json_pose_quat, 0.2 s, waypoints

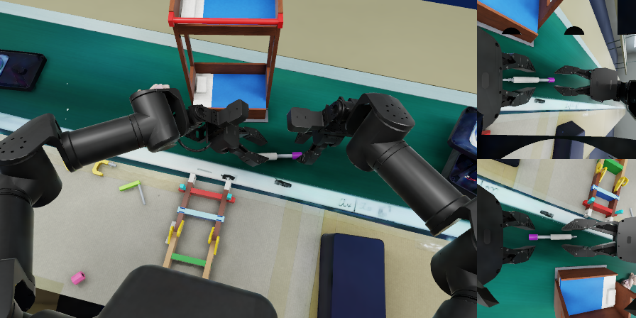R 543 -122 47, -2 26 -96, 96 27 5, 47. L 513 -16 48, 19 -69 -70, -96 -27 0, 46. Camera 126 -43 881, 38 10 -92, 25 -97 0
{"right": {"position": [0.543, -0.122, 0.047], "rotation": [0.088, -0.597, -0.791, -0.101], "gripper": 0.047}, "left": {"position": [0.513, -0.016, 0.048], "rotation": [0.234, 0.736, -0.556, 0.308], "gripper": 0.046}}

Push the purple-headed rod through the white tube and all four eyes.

{"right": {"position": [0.542, -0.122, 0.026], "rotation": [0.091, -0.598, -0.791, -0.093], "gripper": 0.048}, "left": {"position": [0.513, -0.019, 0.028], "rotation": [0.233, 0.738, -0.555, 0.305], "gripper": 0.047}}
